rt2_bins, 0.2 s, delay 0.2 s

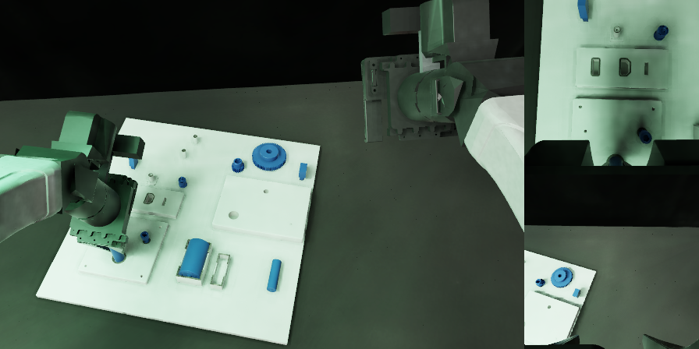R 330 -249 215, 72 1 -69, 0 -100 -2, 70. L 302 162 42, 36 -11 -93, -28 -96 0, 13. Camera -121 -8 717, 62 -8 -78, -13 -99 0

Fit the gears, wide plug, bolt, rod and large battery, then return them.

0 128 128 128 128 128 128 16 130 124 143 129 129 126 255
